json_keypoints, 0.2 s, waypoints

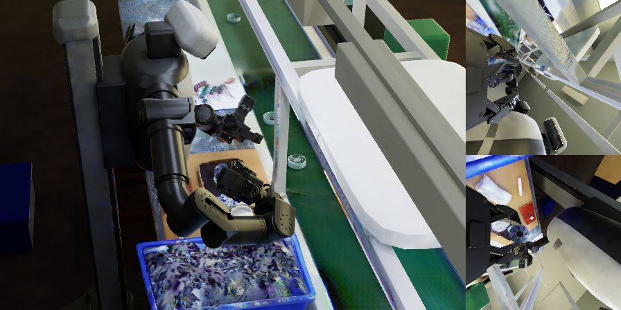R 177 -121 235, -30 92 -25, 59 38 71, 49. L 280 41 279, 11 -84 53, -79 24 56, 80. Camera -136 -1942 1543, 15 82 -56, 98 -18 0
{"right": {"points": [212.6, -231.5, 264.3, 156.7, -133.9, 209.8, 197.5, -107.6, 259.2]}, "left": {"points": [265.8, 142.4, 215.3, 239.9, 53.5, 306.4, 319.2, 29.4, 250.8]}}

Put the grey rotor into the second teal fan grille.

{"right": {"points": [244.8, -193.3, 266.4, 194.5, -85.7, 230.6, 231.0, -70.7, 279.1]}, "left": {"points": [265.8, 142.6, 215.2, 240.0, 53.6, 306.3, 319.2, 29.6, 250.7]}}
